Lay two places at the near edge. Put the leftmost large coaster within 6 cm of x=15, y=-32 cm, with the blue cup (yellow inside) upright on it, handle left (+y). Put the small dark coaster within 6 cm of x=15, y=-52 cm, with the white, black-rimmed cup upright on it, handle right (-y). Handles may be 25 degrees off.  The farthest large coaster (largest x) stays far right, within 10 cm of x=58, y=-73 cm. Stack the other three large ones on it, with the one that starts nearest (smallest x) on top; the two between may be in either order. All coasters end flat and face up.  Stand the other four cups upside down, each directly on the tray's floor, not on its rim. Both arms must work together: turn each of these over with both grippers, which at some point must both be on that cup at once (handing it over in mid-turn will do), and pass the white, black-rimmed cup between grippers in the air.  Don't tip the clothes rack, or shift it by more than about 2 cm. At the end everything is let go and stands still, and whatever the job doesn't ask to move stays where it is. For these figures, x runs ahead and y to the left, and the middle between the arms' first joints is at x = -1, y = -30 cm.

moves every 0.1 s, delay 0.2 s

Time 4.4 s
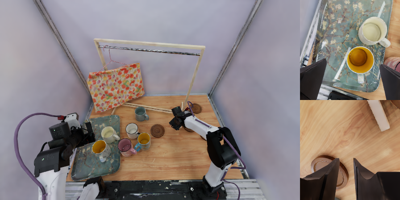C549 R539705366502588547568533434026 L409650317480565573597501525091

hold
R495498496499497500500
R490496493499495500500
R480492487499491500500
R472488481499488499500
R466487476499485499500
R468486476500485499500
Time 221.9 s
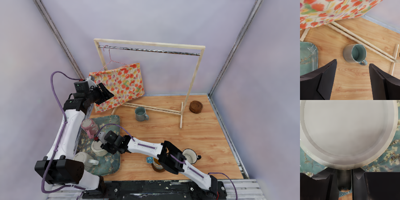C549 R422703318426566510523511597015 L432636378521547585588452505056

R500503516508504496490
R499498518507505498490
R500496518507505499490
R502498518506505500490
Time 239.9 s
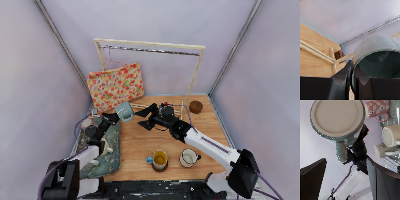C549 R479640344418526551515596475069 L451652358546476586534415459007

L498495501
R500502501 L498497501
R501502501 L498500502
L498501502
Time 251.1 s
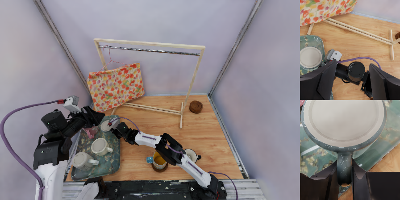C549 R424706353420542543548503587017 L432625336528527592592464482057

R498507498
R498506497
R499506497500501497490
R499506497500501497490
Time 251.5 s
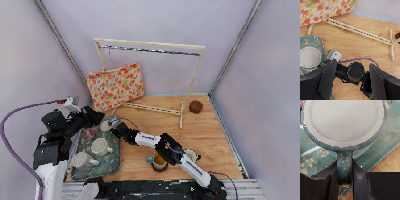C549 R424706353420540543548503587017 L432625336528527592592464482057

R499506497500500497490
R499506498
R500506498
R501506498
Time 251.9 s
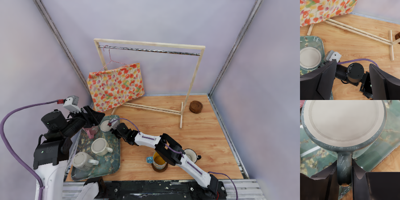C549 R423706353420540544549502587017 L432625337528527592592464482057

R502505498
R502506498
R503506498
R502506498
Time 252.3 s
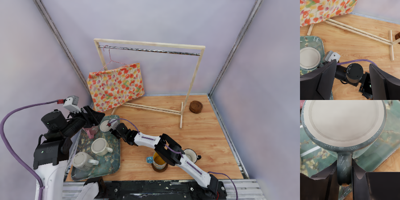C549 R423706353420540544549501587017 L432625337528527592592464482057

R502506499
R502505499499500498536
R502505499499500498536
R502506499499500498532
R503508498
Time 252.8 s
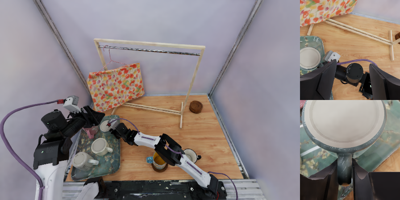C549 R423706353420541544549501587019 L432625337528527592592464482057

R504509498
R504509498
R503508498
R503507498
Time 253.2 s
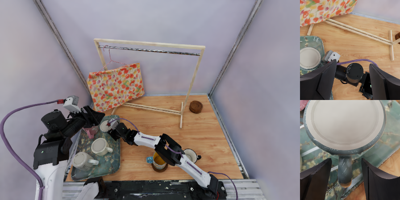C549 R422706353420540544549501587051 L432625337528527592592464482057

R503506499
R501491500501500502500
R499476501502500504500
R498462502504500506500
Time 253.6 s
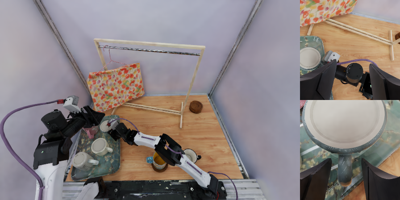C549 R423706353420541544549501587051 L432625337528527592592464482057

R497447502505500508500
R501447499505500508500
R506448497504500507500
R514456492502500504500
R518466490501500502500
R520474488500500500500
R519477489500500500500
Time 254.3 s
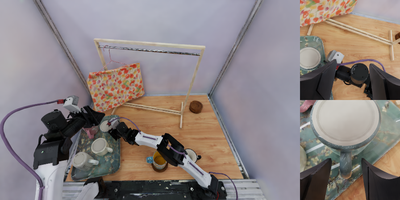C549 R426701351420541544549501587051 L432625337528527592592464482057

R515477491500500501500
R517467490
R519458489502500503500
R515458492502501504500
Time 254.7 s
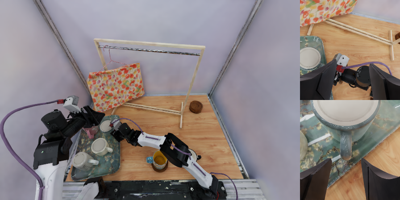C549 R431702348422545543549501587051 L432625337528527592592464482057

R507459496503500505500
R502468500503500505500
R502480499502500503500
R502483499
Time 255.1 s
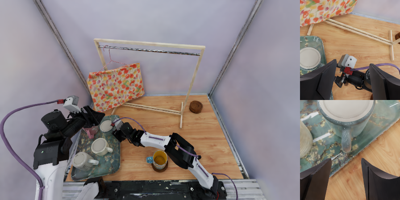C549 R435696346422545543549501587051 L432625337528527592592464482057

R502483499
R502483500
R501482500502500503500
R499486501
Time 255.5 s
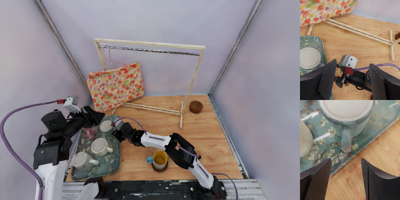C549 R435695346422545543549501587051 L432625337528527592592464482057

R499494501
R499502501
R500505501
R499505501
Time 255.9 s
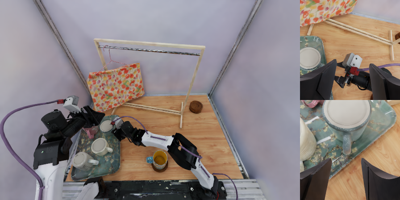C549 R436690345420542544549501587051 L432625337528527592592464482057

R499505501
R499505501
R500505500
R500505500
R500505500
R500505500
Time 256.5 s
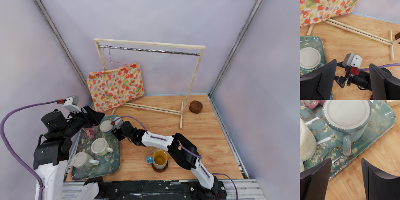C549 R435689346420541544549501587051 L432625337528527592592464482057

R500506500
R500505500
R500505500
R500505500
R500505500
R500505500
R500505500
R500504500
hold
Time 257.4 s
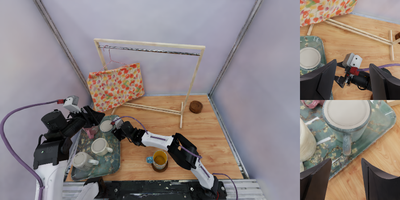C549 R435690346420541544549501587051 L432625337528527592592464482057

hold
hold
hold
hold
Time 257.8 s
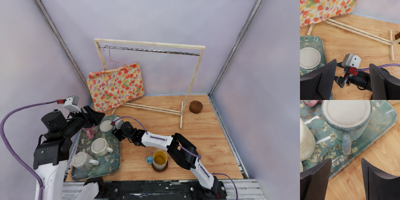C549 R435691346421542544549501587051 L432625337528527592592464482057

done
